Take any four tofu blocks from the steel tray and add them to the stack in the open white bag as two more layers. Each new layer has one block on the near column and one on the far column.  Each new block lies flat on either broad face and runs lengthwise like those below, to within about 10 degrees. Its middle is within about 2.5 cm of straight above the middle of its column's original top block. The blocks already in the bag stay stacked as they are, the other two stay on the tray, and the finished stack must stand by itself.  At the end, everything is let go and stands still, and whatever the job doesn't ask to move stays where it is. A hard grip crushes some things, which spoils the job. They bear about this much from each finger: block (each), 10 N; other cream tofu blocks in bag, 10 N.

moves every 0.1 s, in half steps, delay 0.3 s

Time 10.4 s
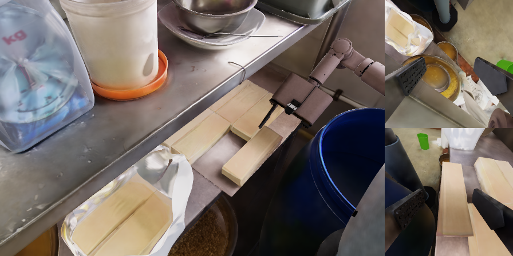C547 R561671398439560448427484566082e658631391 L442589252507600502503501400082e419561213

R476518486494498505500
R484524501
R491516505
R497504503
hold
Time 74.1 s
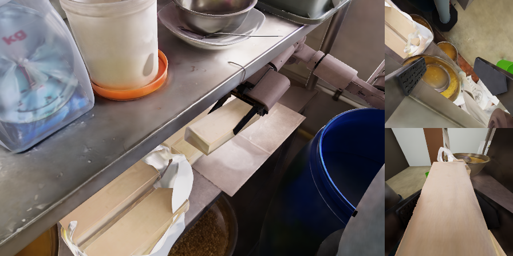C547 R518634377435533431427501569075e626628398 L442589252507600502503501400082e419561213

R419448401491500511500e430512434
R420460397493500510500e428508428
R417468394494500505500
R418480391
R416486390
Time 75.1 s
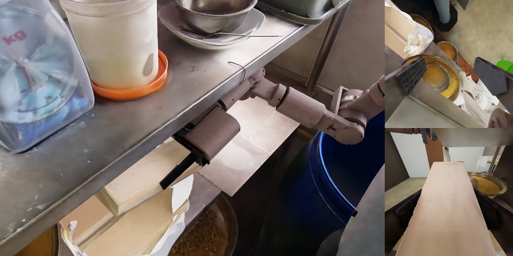C547 R477619327433520429427500569075e596630370 L442589252507600502503501400082e419561213

R487570480520500484500
R495570494519500482500e488484528
R497564497518500484500e488484531
R499548501515498489500
R499532501512500492500
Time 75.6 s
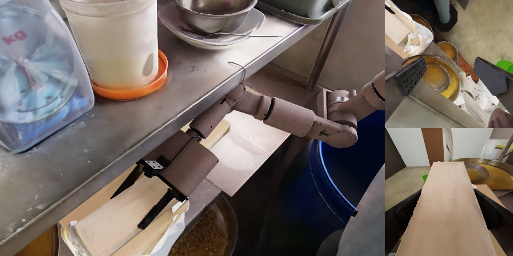C547 R469634315437538433427500569075e587626364 L442589252507600502503501400082e419561213

R499524501507500496500
R499522499
R499512499
Re502498511
Re501498513
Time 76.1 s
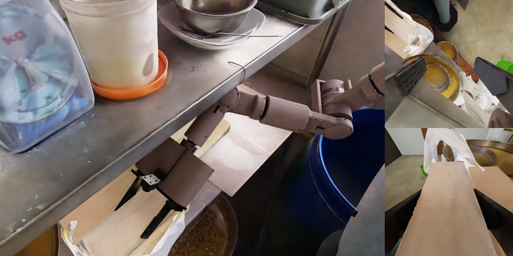C547 R469645315441550437427500568075e585623368 L442589252507600502503501400082e419561213

hold
hold
hold
R500500500500500500508
R500500500500500500508
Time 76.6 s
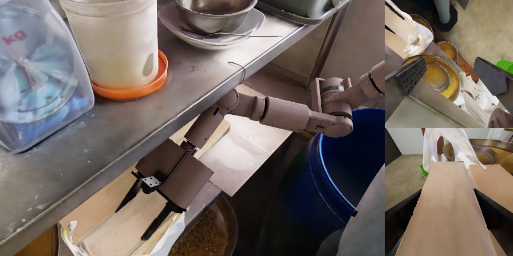C547 R469646315441550437427499568075e586623369 L442589252507600502503501400082e419561213

hold
hold
hold
hold
R503488503499500501500
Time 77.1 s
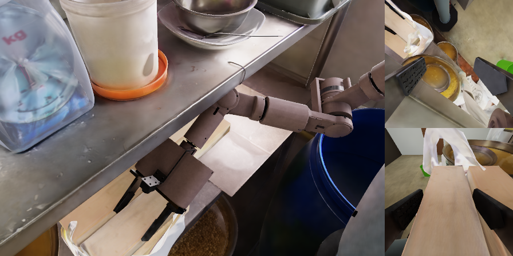C547 R468645315440549437427499568082e586623369 L442589252507600502503501400082e419561213

R505476506
R510458510491500508500
R512446516485500514500
R526454531485502511500
R538466541490502510500
R559484563496500504500e556518549
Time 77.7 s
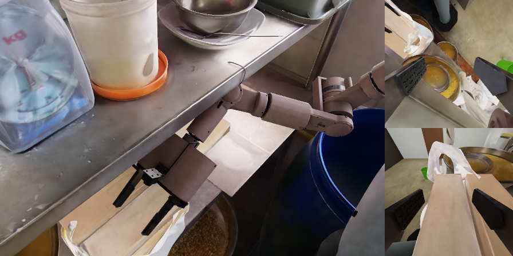C547 R470638316438544434427499568082e588624371 L442589252507600502503501400082e419561213

R575496580e566516559
R587500594500500500500
R594502598
R597508598
R599510594
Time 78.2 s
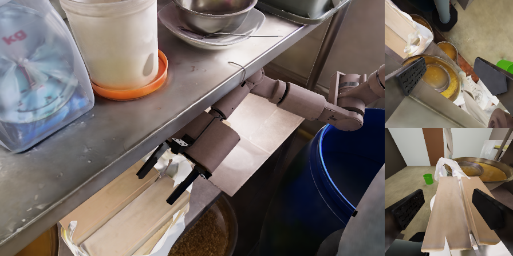C547 R483631330436536432427499568082e600628380 L442589252507600502503501400082e419561213

R586510581
R574510568
R552508544503502497500
R534506528
R515502513
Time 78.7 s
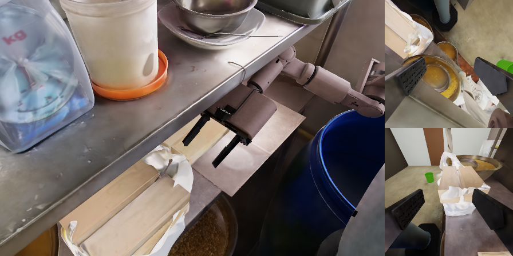C547 R506631353436535432427500568082e620630393 L442589252507600502503501400082e419561213

R504502504
hold
hold
hold
hold
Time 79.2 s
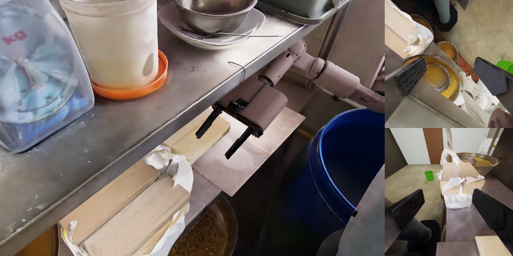C547 R512632358436537433428499569082e627629396 L442589252507600502503501400082e419561213

hold
hold
hold
hold
hold
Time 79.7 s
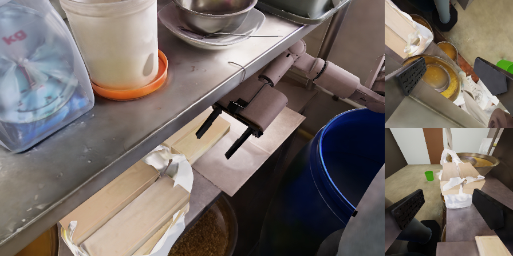C547 R512632358436537433428500569082e627629396 L442589252507600502503501400082e419561213

hold
hold
hold
hold
hold
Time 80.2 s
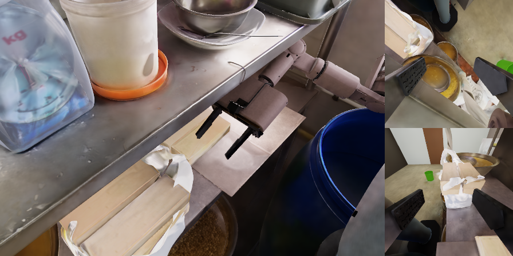C547 R512632358436537433428500569082e627629396 L442589252507600502503501400082e419561213

done
